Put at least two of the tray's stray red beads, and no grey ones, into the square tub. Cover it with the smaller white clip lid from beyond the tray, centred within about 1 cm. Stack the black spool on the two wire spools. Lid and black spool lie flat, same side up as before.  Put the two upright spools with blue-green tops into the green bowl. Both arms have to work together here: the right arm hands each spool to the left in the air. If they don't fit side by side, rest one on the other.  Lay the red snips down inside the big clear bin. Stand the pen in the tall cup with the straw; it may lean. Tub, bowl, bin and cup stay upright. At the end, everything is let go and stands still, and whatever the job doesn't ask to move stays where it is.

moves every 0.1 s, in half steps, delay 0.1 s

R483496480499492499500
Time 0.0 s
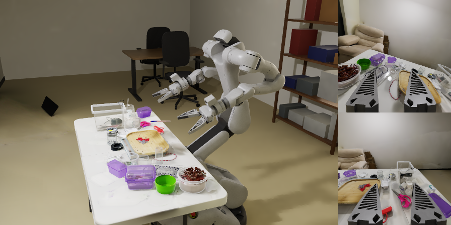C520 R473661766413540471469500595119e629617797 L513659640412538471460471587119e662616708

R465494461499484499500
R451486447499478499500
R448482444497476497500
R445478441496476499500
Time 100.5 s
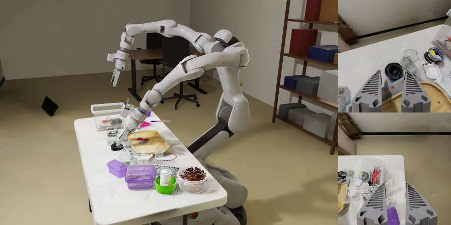C520 R396646807468594489467500594071e497559828 L418702681442581504507501600086e522572649

L496510499
L497512500
L497514500
L496514501
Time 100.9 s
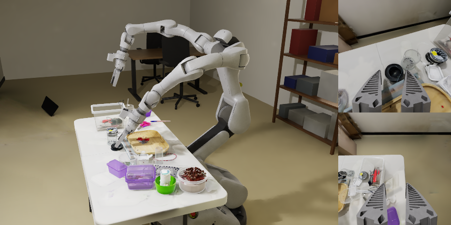C520 R396646807468594489467500594071e497559828 L417704681442581504507501600086e521574650

L496514501
L497514503
L499514501
L497512500
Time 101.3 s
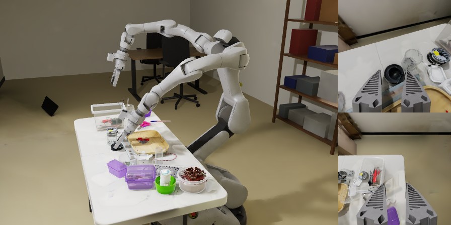C520 R396646807468594489467500594071e497559828 L415706681442581504507501600086e520576652

L497512500
L499510501
L500510503
L499512501
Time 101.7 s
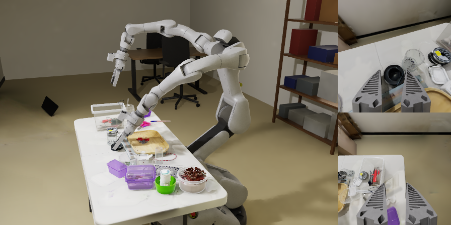C520 R396646807468594489467500594071e497559828 L414707681442581504507501600086e520577654

L500508500
L503504500
L503504500
L503504500
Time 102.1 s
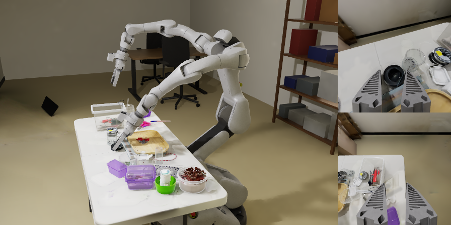C520 R396646807468594489467500594071e497559828 L414708681442581504507501600086e520578654

L504502501
hold
hold
hold
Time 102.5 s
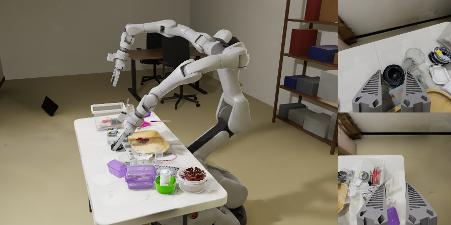C520 R396646807468594489467500594071e497559828 L414708681442581504507501600086e520578654

hold
L500500500500500500495
L500500500500500500495
L499500499500500500492
L499500499500500500492
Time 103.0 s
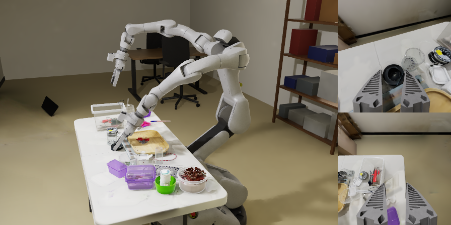C520 R396646807468594489467500594071e497559828 L414709681442582504507501600078e520578654

L499500499500500500492
L500500500501500501492
L500500500501500501495
L500500500500500500495
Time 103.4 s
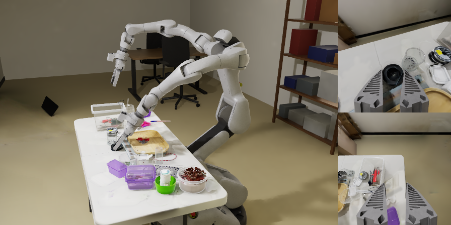C520 R396646807468594489467500594071e497559828 L414709681442581504507500600074e520577654

L500464500500500500506
L501430499
L520406508500508503500
L541400518501514504500
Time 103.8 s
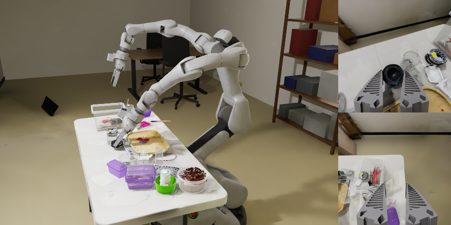C520 R396646807468594489467500594071e497559828 L417699683442582506510500599074e521571650

L529422539503516506500e528454449
L506446551502514507500e515482476
L509474551500514503500
L502490558500514503500
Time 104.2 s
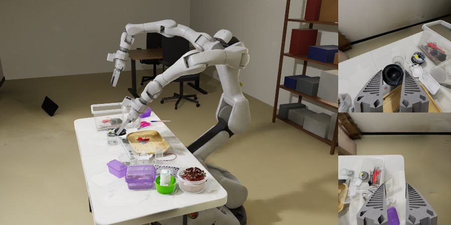C520 R396646807468594489467500594071e497559828 L421687692441580513521500598074e524563645

L487488571501514504500
L484492577501514504500
L486498575501514504500
L484500574500512503500e486524528
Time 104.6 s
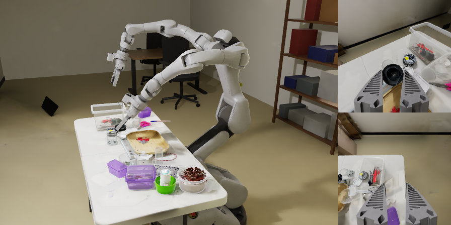C520 R396646807468594489467500594071e497559828 L417685705440577519530500595074e522564650

L481502574501512501500e486528531
L484512568501512501500
L474516567500514503500
L464516566501516504500
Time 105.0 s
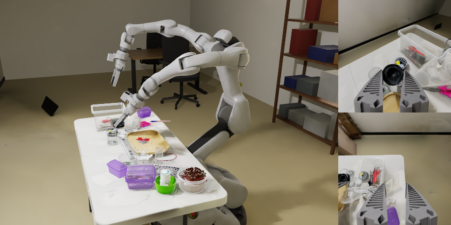C520 R396646807468594489467500594071e497559828 L412686719440576525538500592074e519569658

L466516559501514501500
L481514537500508500500
L482514527499506501500e495526528
L479516524500506503500e498530528
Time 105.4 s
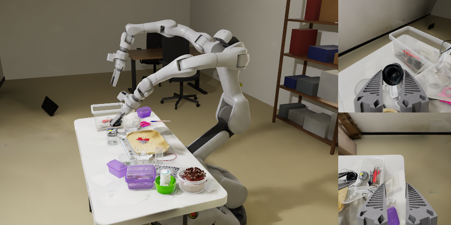C520 R396646807468594489467500594071e497559828 L406687727440575529545501589074e517573667

L482520521503506500500
L486516517
L487510513500504500500
L492510514
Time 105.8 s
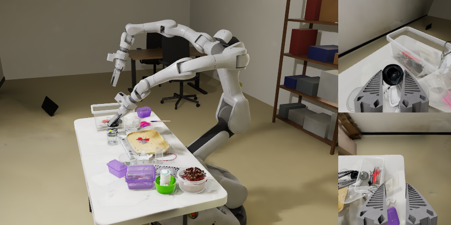C520 R396646807468594489467500594071e497559828 L402690731441574532548500588074e517578673

L492510511
L493508510500504500500
L494508509
L494508509
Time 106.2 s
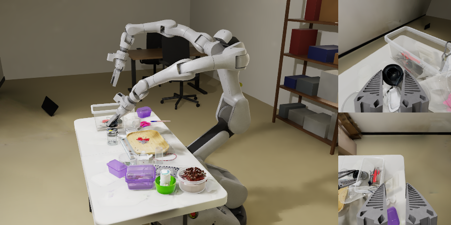C520 R396646807468594489467500594071e497559828 L400691732441574533549500587074e517580677

L497508509500502500500
L500506506
L500504503
hold
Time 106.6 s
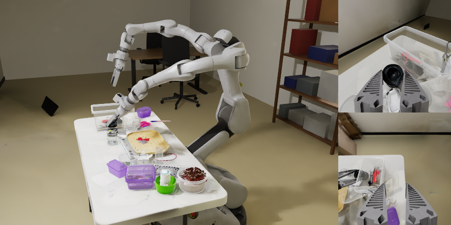C520 R396646807468594489467500594071e497559828 L399691733441574534550500587074e517581679

hold
L503502500
hold
hold
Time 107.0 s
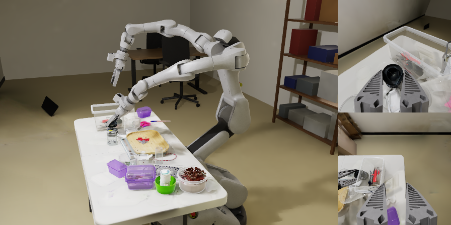C520 R396646807468594489467500594071e497559828 L399692734442574534550500586074e517581680

hold
hold
L501506499
L500510500
L500512500
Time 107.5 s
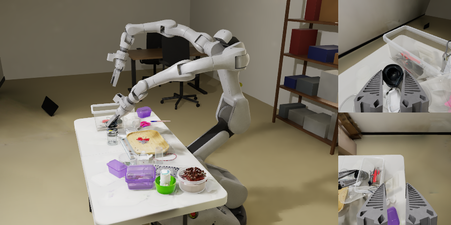C520 R396646807468594489467500594071e497559828 L399693733442574534550500586074e517582680

L500512503
L500512506
L500510506
L499510504
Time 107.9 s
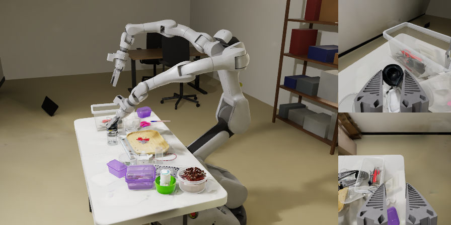C520 R396646807468594489467500594071e497559828 L400696733442574534550500586074e517584681

L499510504
L497506506
L497506506
L499506504e500512494
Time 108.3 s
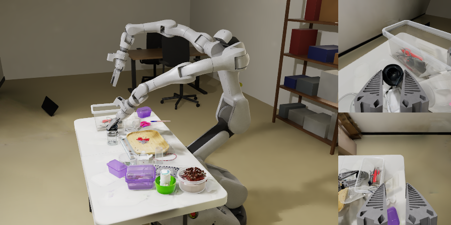C520 R396646807468594489467500594071e497559828 L400698733442574534550500586074e517586682

L500504506e500508492
L501508496
L499504496
L499500499
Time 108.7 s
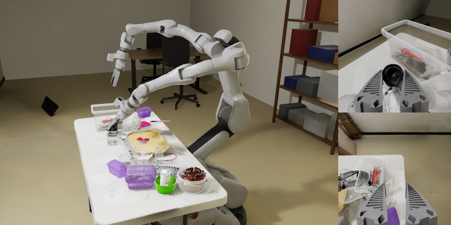C520 R396646807468594489467500594071e497559828 L399698733442574534550500587074e518587681

hold
hold
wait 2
L500500500500500500514
L500500500500500500510
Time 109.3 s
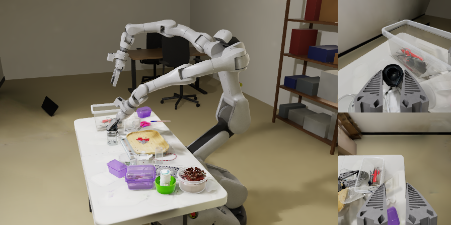C520 R396646807468594489467500594071e497559828 L399698733442574534550500586077e518587681

L500500500500500500506
hold
L504482499
L510464496
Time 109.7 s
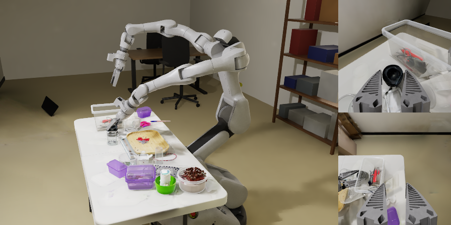C520 R396646807468594489467500594071e497559828 L401698734442574534551500586083e517585678

L522440477496504507500
L535428464492510511500
L533442463492512511500
L523462461490512513500e514474422
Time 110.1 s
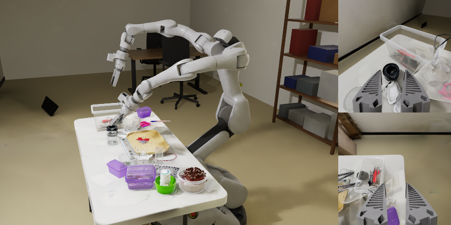C520 R396646807468594489467500594071e497559828 L408688730441573535556506583083e518576663

L533474463489516517495e519484421
L550482457488520516495
L556478460485524519494
L552468464485524521500
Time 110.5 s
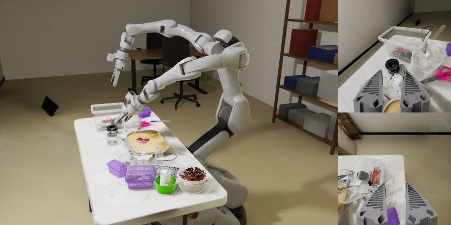C520 R396646807468594489467500594071e497559828 L418685724438569537566521572076e522571649

L559474482485524521495
L561478495485526524500e526486450
L562484513485526524500e521496461
L563492522486524520500
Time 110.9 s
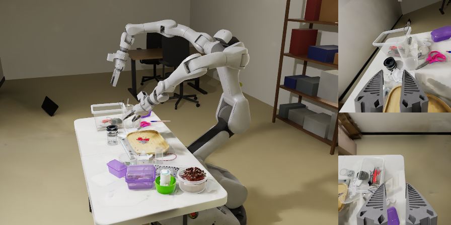C520 R396646807468594489467500594071e497559828 L431682723434564541573541554071e526568641

L561496532485524519495
L559494534485522519495
L560496536485524519495
L561498537485524519500e500506500
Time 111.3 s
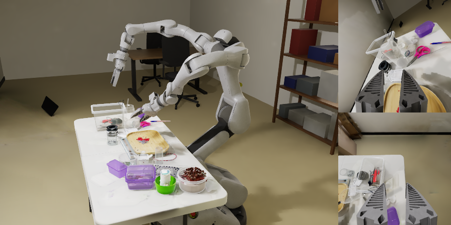C520 R396646807468594489467500594071e497559828 L444682730434560545575556536065e526567640

L559500537485524519500e499510501
L563506536486522517500
L560510536485522519495
L560508542485524519495
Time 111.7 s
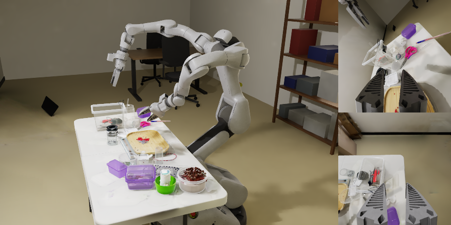C520 R396646807468594489467500594071e497559828 L455682737433556550570569517060e525568642

L559508543483524517495
L557510544483524517500
L554510544485524519500e486518528
L554514544485524519500e486524528
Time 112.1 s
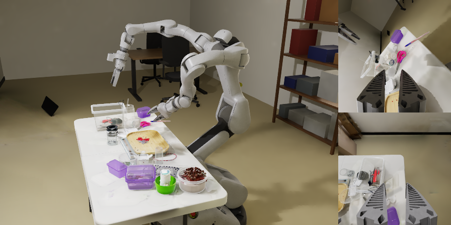C520 R396646807468594489467500594071e497559828 L467683746435553555562579497055e522570649

L556522546483524517495
L556522549483524517495
L553522552485526519494
L552524553485526519500e489534545
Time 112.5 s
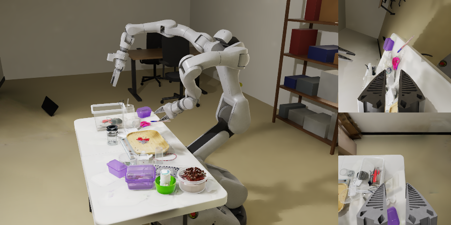C520 R396646807468594489467500594071e497559828 L478688755438551560549584478048e519575658

L549524553485524519500e492538545
L550530549483522517500
L552530550483524517495
L549526553485526519495
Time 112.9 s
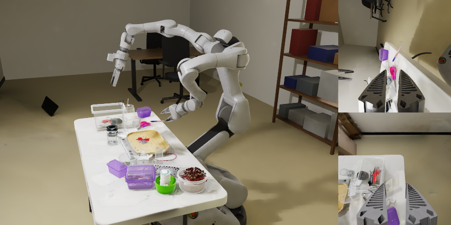C520 R396646807468594489467500594071e497559828 L488693765442551564533586462044e517581669

L547524554485526519495
L547524554485524519500e504532557
L549526553485524519500e506534554
L543528545485520516500
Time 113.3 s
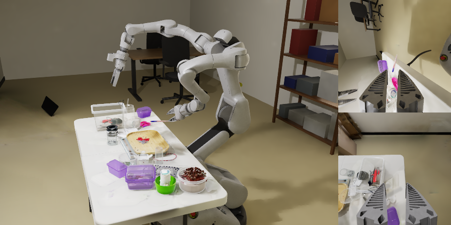C520 R396646807468594489467500594071e497559828 L497697776447550568513585448038e518585681

L527518532490514510500
L510520527496508507500
L499526524496504504500e506530508
L499524524497504503500e506530500
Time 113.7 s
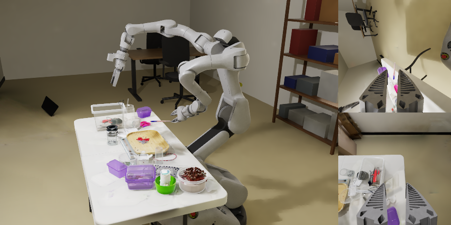C520 R396646807468594489467500594071e497559828 L501702783449550570504582443038e519589688

L496522516
L495520511499502501500
L502516513
L500512511e503518491
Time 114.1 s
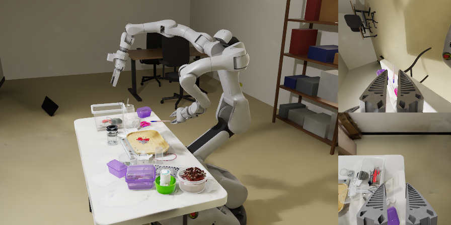C520 R396646807468594489467500594071e497559828 L500705785449550570502582443038e520593689

L502512510497502500500e501520484
L499514504
L497510506
L496508507499500501500
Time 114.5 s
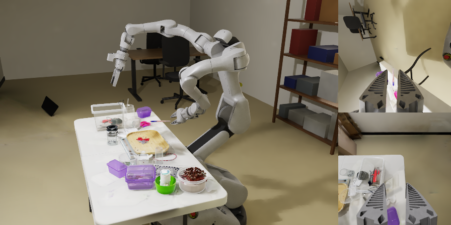C520 R396646807468594489467500594071e497559828 L500707787450551570502581442038e520596688

L499504504
Le500510486
Le498508484
L497504494
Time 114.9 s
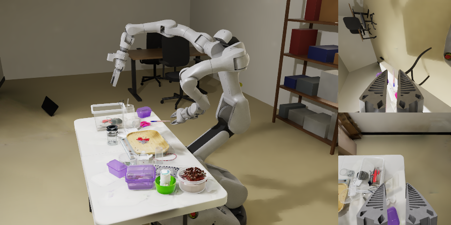C520 R396646807468594489467500594071e497559828 L500707788450551570500581441038e521597688

hold
hold
hold
hold
hold
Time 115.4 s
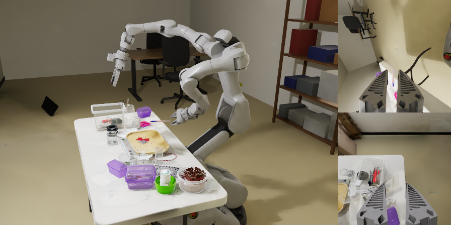C520 R396646807468594489467500594071e497559828 L500708788450551570501581441038e521598687

hold
hold
hold
L496500504
L493502507
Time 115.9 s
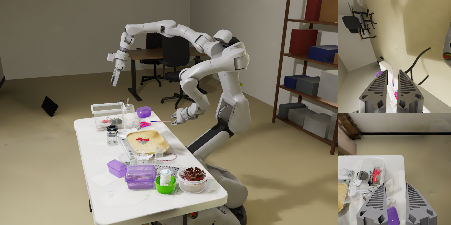C520 R396646807468594489467500594071e497559828 L499708788449551569501581441038e521598687

L493504510
L496504513e501512484
L496504513e501516482
L493512504
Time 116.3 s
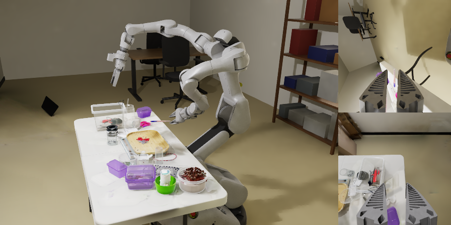C520 R396646807468594489467500594071e497559828 L498708790449551570500581441038e521599687

L494510509
L496508510
L499506513e503514489
L499506513e503518486
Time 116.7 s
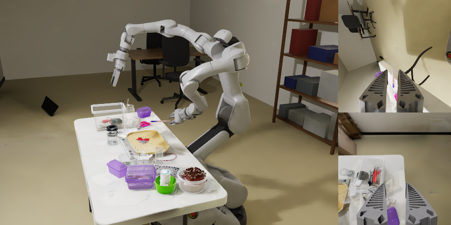C520 R396646807468594489467500594071e497559828 L496709792449551570500581441038e521601686

L497512503
L499508504
L499504504
L501502504
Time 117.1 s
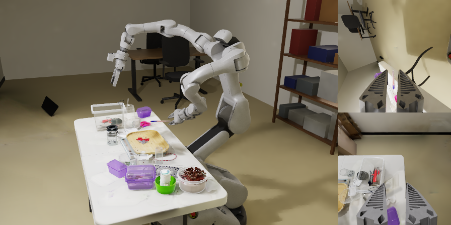C520 R396646807468594489467500594071e497559828 L495710792449551569501581441038e522603684

L503502503
L503500503
L503500503
L503500503
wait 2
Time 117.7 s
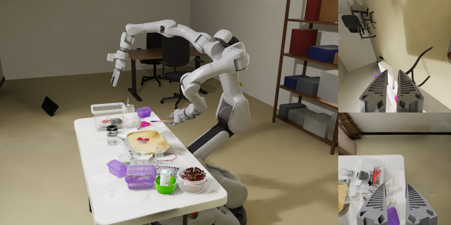C520 R396646807468594489467500594071e497559828 L496710792449551570501581441038e522603685

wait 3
L497502503501502499495
L496504504501502499495
L496502501501500501490
L497498500501498501490e503508494
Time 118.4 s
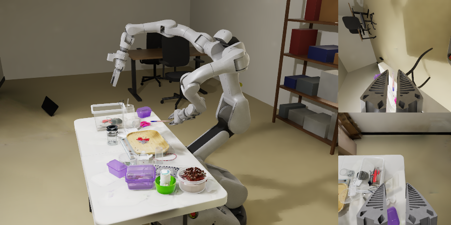C520 R396646807468594489467500594071e497559828 L496711793450551570501581442029e522603684

L499498499500500500490
L497502497500500500490
L499500499500500500490
L499500499500500500493
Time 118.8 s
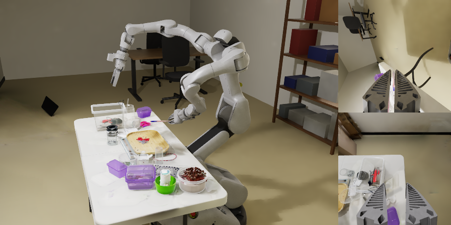C520 R396646807468594489467500594071e497559828 L495711794450551570501581442010e522604684

L499500499500500500495
L499500499500500500495
L500500500500500500495
L500500500500500500495
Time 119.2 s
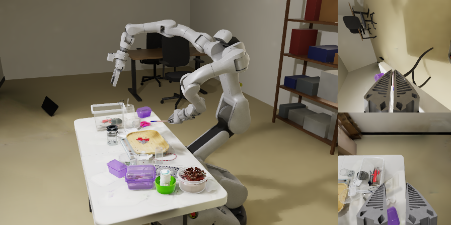C520 R396646807468594489467500594071e497559828 L495711793450551570501581442006e521602683

L500500500500500500495
L501472499500498500505
L501444499
L491420489507492493500
L486412478513486487500e486468431
L483416466517482483500e494484414
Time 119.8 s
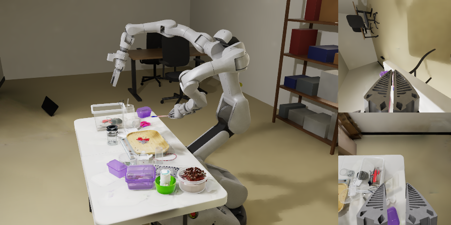C520 R396646807468594489467500594071e497559828 L496696793450550571508584447006e520598677

L482424461519478480500
L481428459521476478500
L482428461522476477500
L482430461524476476500
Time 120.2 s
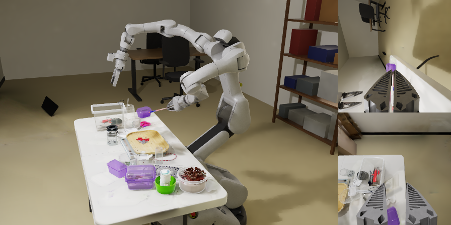C520 R396646807468594489467500594071e497559828 L492679787446546571527589463006e521596660

L481432462524474476500
L477436464524476476500
L474442464522476474500
L468444464522476474500
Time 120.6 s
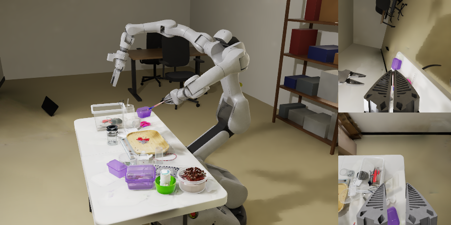C520 R396646807468594489467500594071e497559828 L486664780442543569546587484006e526598646

L468450464522476474500
L463458464521478476500
L464466468519480477500
L461468471519480477500e535538473
